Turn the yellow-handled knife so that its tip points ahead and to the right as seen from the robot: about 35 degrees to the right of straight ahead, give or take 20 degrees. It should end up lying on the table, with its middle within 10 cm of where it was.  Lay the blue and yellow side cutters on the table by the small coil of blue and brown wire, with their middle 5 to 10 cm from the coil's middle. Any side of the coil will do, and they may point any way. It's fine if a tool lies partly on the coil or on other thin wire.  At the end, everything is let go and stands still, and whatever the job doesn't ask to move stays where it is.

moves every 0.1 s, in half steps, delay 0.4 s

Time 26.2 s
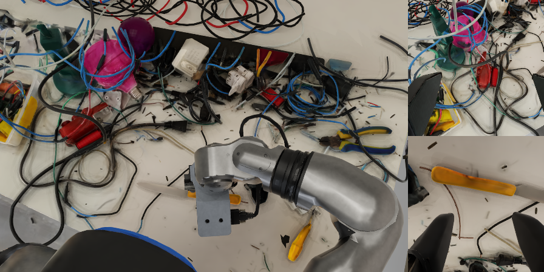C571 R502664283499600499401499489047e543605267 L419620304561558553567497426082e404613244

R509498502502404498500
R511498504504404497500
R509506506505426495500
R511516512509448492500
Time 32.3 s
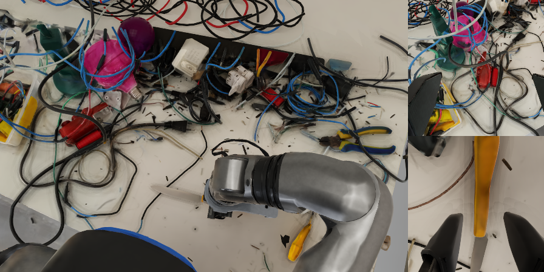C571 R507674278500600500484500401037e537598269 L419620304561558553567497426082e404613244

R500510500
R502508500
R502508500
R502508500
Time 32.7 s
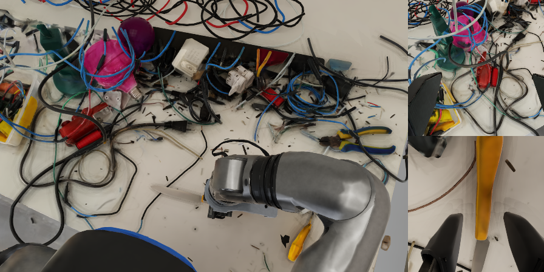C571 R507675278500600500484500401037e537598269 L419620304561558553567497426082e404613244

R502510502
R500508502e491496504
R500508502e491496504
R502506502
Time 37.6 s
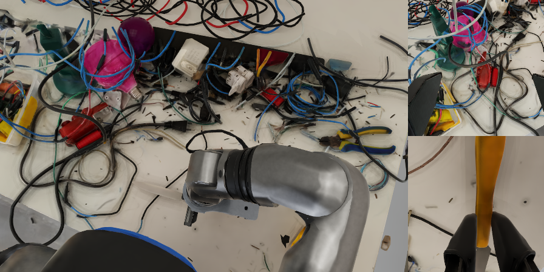C571 R499670278500600501476501403013e530594270 L419620304561558553567497426082e404613244

R502504491496622501490
R502504491496622501490
R502504491496622499490
R503504495496622499490
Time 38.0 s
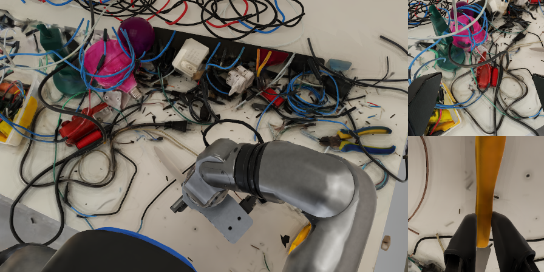C571 R499669278500600501424501435013e532595270 L419620304561558553567497426082e404613244

R501502496498622498490
R504500497498622500490
R504506497500588498490
R504512497500556498490
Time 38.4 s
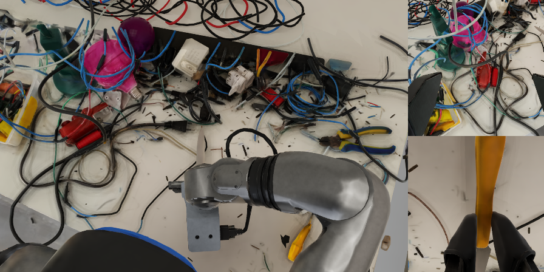C571 R499670278500600500400500503013e536597269 L419620304561558553567497426082e404613244

R500514500500530500490
R500512500500518502490
R498512498500508502490
R498512498500504500490
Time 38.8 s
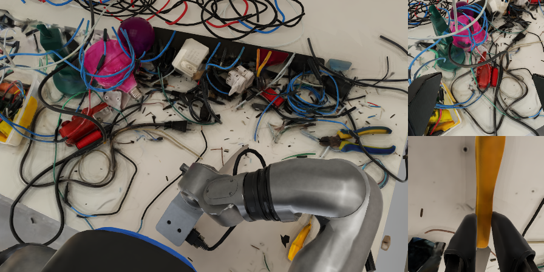C571 R499670278501600500421501562013e536601270 L419620304561558553567497426082e404613244

R497514496
R500512498500504500490
R500510498
R500510498
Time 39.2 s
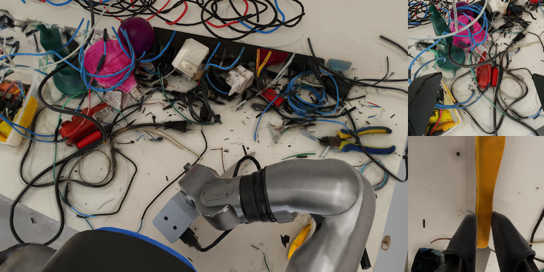C571 R499672277500600499428501570013e535603270 L419620304561558553567497426082e404613244

R499510496
R499512496
R499512496
R500510498
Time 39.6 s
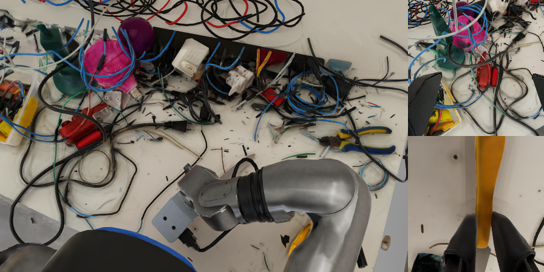C571 R499674277500600500430501571013e535605271 L419620304561558553567497426082e404613244

R500508500
R498510500
R498510498
R498510498
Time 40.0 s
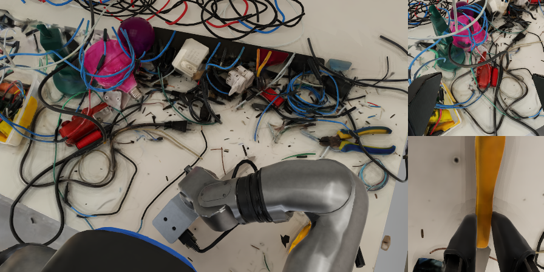C571 R499675277500600499430501572013e534606271 L419620304561558553567497426082e404613244

R500508498
R498508498
R498506498500498500522
R498504498500498500522
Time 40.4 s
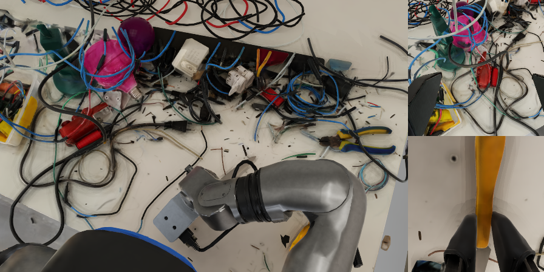C571 R499677277501600499431501572013e534607271 L419620304561558553567497426082e404613244

R500504498500498502516
R500504498
hold
hold
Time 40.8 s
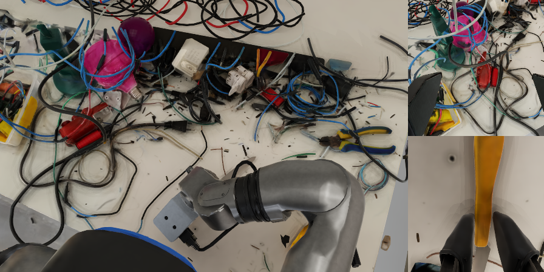C571 R499677278501600499431501572025e534607271 L419620304561558553567497426082e404613244

hold
hold
hold
hold
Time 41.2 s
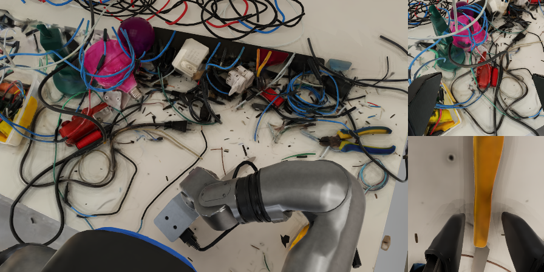C571 R499678278500600500430500572033e534607271 L419620304561558553567497426082e404613244

hold
R500488498
R500476498
R500466498
R498470502
R498470502
R498466502
R498460502
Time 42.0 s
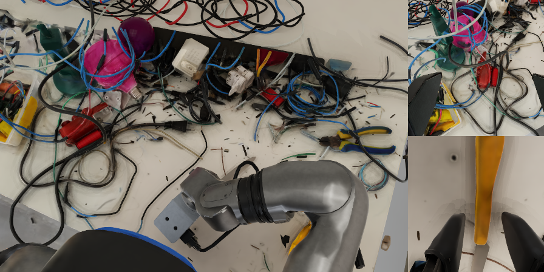C571 R499676277500600500430500571033e535606271 L419620304561558553567497426082e404613244

R498460502
R498460502
R498462502
R498462502
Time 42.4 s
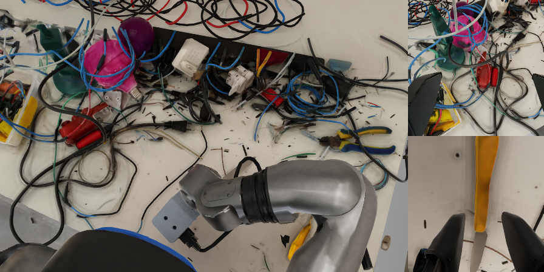C571 R499671277499600500430500571033e536603270 L419620304561558553567497426082e404613244

R498466502
R496478501
R496488501
R498492502
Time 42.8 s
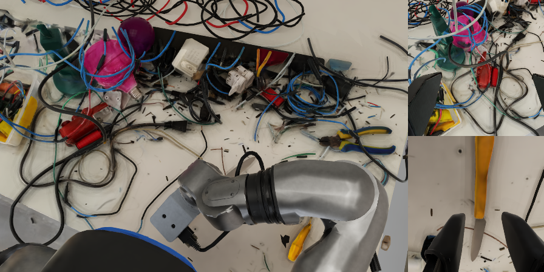C571 R499665277500600500430500571033e537599269 L419620304561558553567497426082e404613244

R499492504
R499492504
R499496504
hold
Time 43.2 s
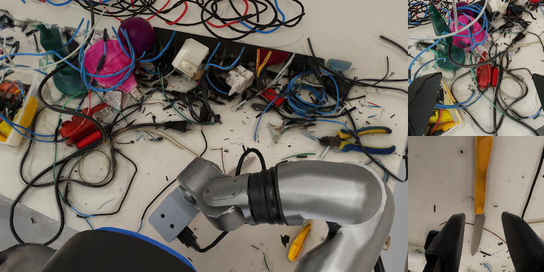C571 R499662277499600499430500571033e537597268 L419620304561558553567497426082e404613244

hold
hold
hold
hold
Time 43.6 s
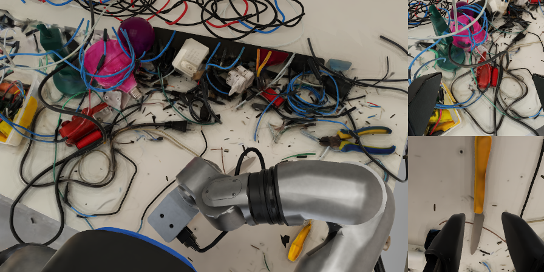C571 R499662277499600500430500571033e537597268 L419620304561558553567497426082e404613244

hold
hold
hold
hold
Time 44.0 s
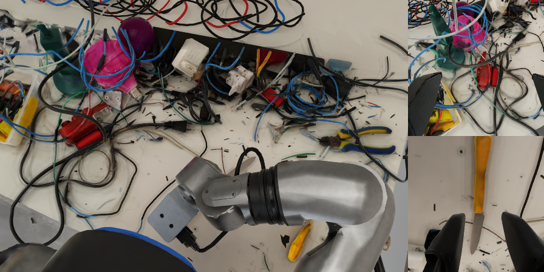C571 R499662277499600500430500571033e537597268 L419620304561558553567497426082e404613244

hold
hold
hold
hold
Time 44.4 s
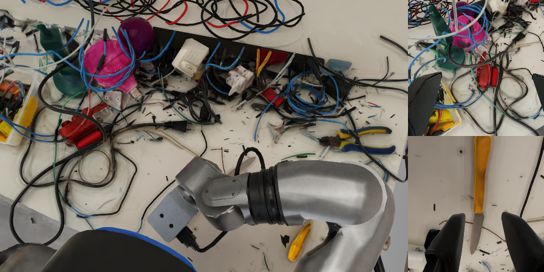C571 R499662277499600500430500571033e537597268 L419620304561558553567497426082e404613244

done
